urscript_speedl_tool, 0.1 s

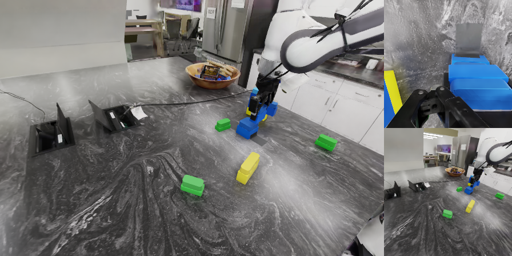R 272 361 614, 1 100 3, -74 3 -67, 63. Camera 464, 2 57 82, 100 -4 0

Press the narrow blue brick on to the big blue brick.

speedl(in_tool([-0.001, 0.001, 0.028, -0.03, 0.00, 0.05]), a=5)
rq_move(186)
